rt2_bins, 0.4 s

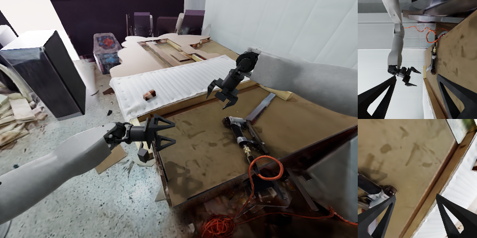R 668 -118 161, 10 32 -94, 51 80 32, 88. L 472 80 163, 0 -100 1, 0 -1 -100, 89. Base. Camera 156 58 546, 72 0 -70, 0 -100 0

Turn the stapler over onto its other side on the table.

0 105 77 101 79 120 194 0 128 128 128 128 128 128 1 128 128 128
